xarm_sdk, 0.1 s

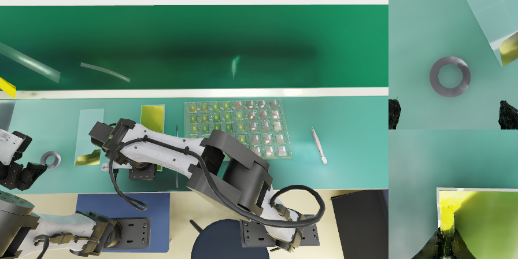R 178 135 16, -3 -5 -100, 100 0 -3, 8. L 185 450 78, 41 -20 -89, -43 -90 1, 85. Camera 25 11 722, 36 -1 -93, -2 -100 1
right.set_servo_cartesian([178.0, 135.1, 16.3, -178.4, 2.8, 90.3])
right.set_gripper_position(75)
left.set_servo_cartesian([184.6, 450.1, 78.4, 179.7, -27.5, -25.3])
left.set_gripper_position(767)

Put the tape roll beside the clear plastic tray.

right.set_servo_cartesian([168.6, 140.9, 22.3, -179.4, 0.7, 89.9])
right.set_gripper_position(0)
left.set_gripper_position(765)
